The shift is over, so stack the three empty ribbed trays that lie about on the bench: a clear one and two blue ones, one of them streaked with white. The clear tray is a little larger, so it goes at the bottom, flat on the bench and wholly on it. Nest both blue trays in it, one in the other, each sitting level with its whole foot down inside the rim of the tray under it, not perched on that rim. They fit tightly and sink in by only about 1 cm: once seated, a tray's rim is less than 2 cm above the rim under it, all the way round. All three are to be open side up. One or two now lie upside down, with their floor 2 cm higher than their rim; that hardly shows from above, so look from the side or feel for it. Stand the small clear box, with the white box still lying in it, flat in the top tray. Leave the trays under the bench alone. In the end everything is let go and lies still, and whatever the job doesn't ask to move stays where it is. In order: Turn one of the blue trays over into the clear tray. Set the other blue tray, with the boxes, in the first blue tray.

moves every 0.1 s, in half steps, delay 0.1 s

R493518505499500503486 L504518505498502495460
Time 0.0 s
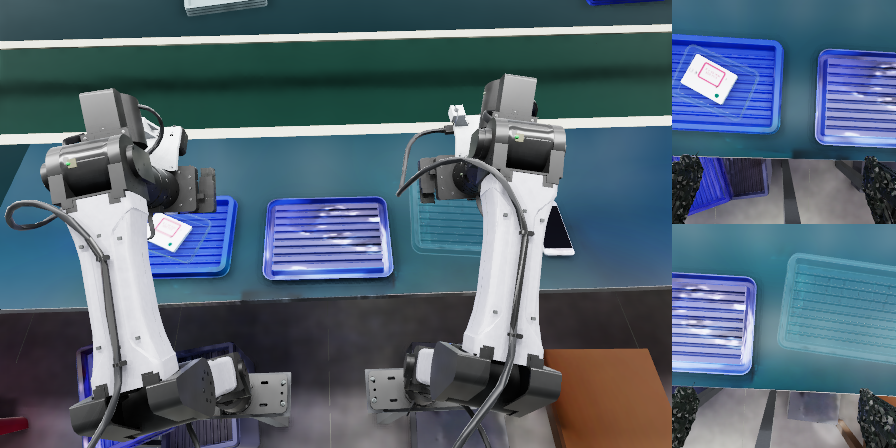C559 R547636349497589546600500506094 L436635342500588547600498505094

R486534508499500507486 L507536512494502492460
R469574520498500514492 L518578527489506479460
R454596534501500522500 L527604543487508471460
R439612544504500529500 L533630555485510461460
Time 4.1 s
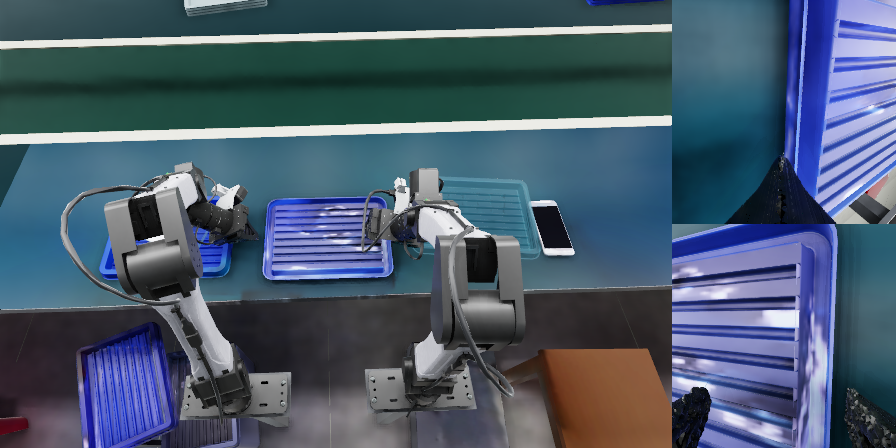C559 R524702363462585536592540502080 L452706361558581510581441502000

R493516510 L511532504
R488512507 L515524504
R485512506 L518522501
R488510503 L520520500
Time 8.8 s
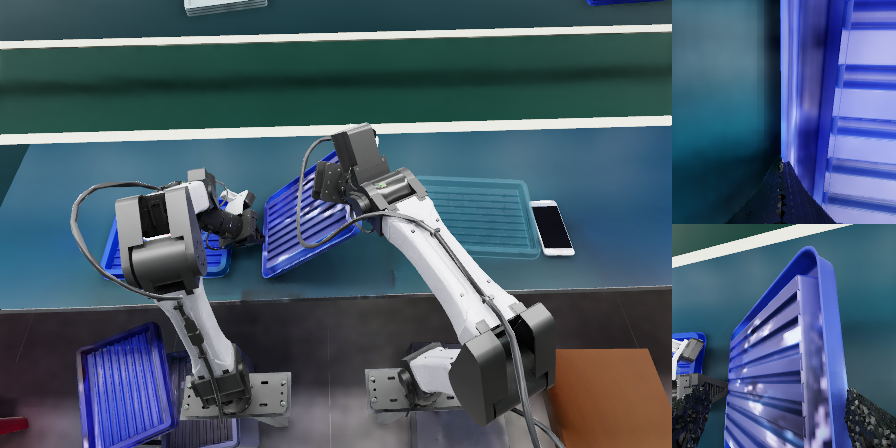C559 R498653365474572565595532503080 L455711362557581512582442503000

R409458466492500508500
R417472471491504504500
R421480474491504500500
R422486476492506497500
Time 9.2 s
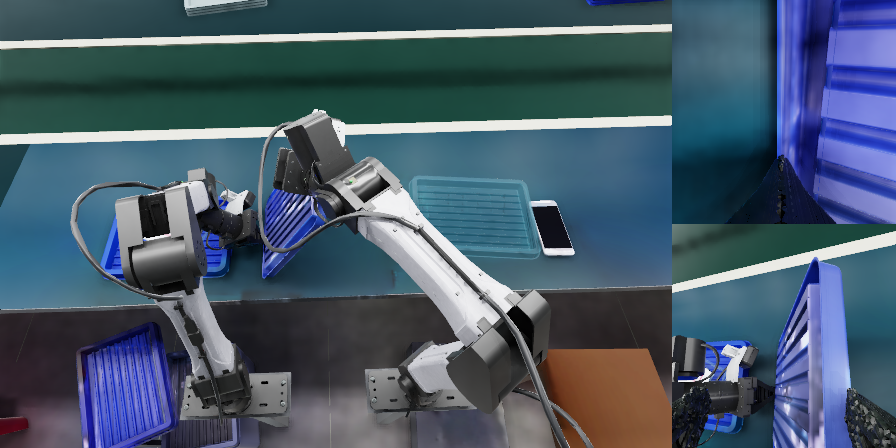C559 R482641363469566569593537507080 L455711362557581512582443502000

R422492477494506496500
R429498479493508494500 L496494500
R439504481492508492500 L488490499
R459512485492508491500 L471472498503498497500
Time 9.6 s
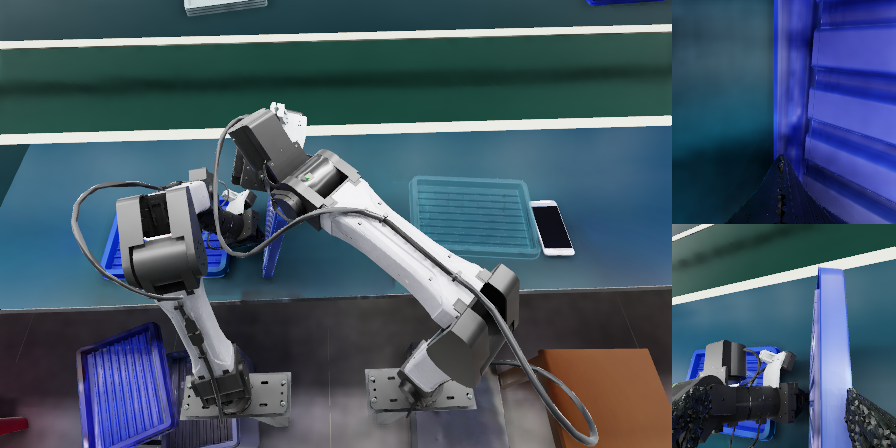C559 R466635362468562572592538508080 L456711362557581512582443502000

R474518485492508491500 L453454497502498495500
R492522486492508491500 L437418495510488483500
R498522486491506489500 L424382501518478472500
R501524487489504490500 L423344503532464458500
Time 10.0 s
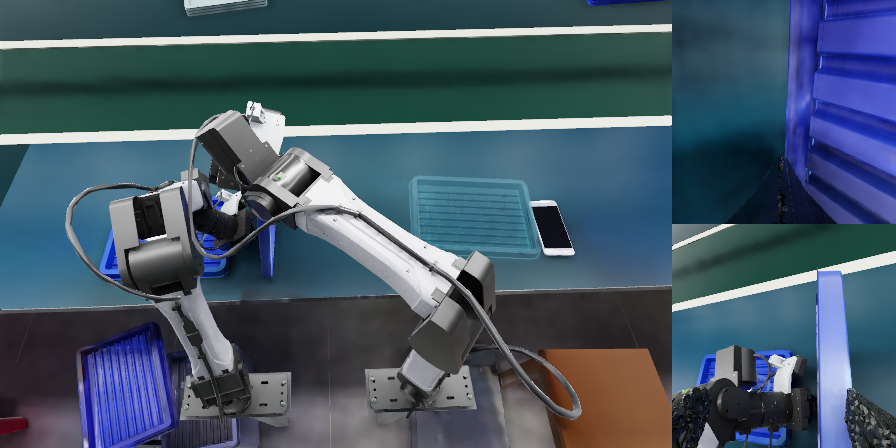C559 R459634361469560574592539506080 L452708361559579513580440503000

R498522486489502490500 L430316505541456445500
R498522486489502490500 L452306506547454438500
R494522485490502491500 L471312499547454433500
R487522486492502491500 L502338495540460437500
